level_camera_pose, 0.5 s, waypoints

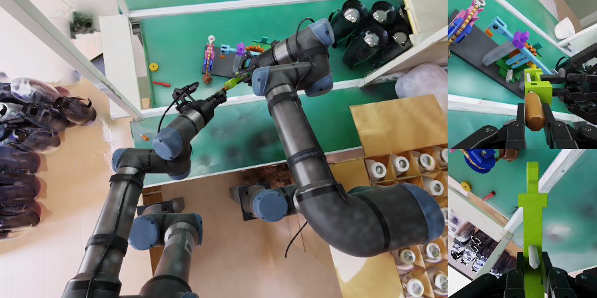R 113 711 374, -66 75 -7, 57 43 -70, 18. L 48 686 303, 49 50 71, 66 -75 7, 19. Camera 994, 8 99 15, 100 -8 0
R528678343434575493557543430018 L512671326549550571566425507019

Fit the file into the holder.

R528678343434575493557543430000 L509669321549550571566425507000
